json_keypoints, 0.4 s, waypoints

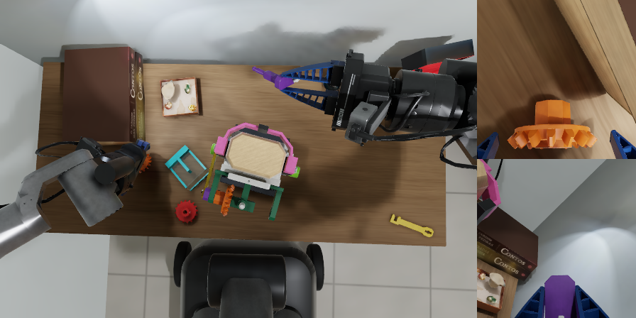R 449 -57 337, 19 96 -18, 71 -1 71, 21. L 331 283 34, 19 4 -98, 88 -45 16, 77. Camera 292 5 858, 6 4 -100, 1 -100 -4
{"right": {"points": [426.1, -172.3, 359.0, 434.3, -56.4, 322.4, 463.5, -56.6, 351.6]}, "left": {"points": [307.4, 279.0, 151.8, 373.6, 261.5, 41.8, 288.0, 305.5, 26.5]}}

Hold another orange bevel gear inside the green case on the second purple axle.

{"right": {"points": [425.9, -172.2, 358.7, 439.1, -56.3, 327.2, 458.2, -56.5, 346.3]}, "left": {"points": [307.7, 279.2, 146.3, 372.8, 262.1, 36.0, 289.0, 305.3, 21.2]}}
